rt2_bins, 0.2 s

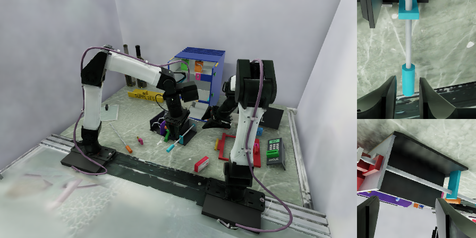R 288 -126 86, 4 46 -89, -92 -33 -21, 48. L 158 -24 93, 20 -11 -97, -21 -98 6, 19. Camera -447 -266 627, 77 29 -58, 35 -94 0

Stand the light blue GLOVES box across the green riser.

0 130 120 126 121 114 153 110 128 128 128 128 128 128 200
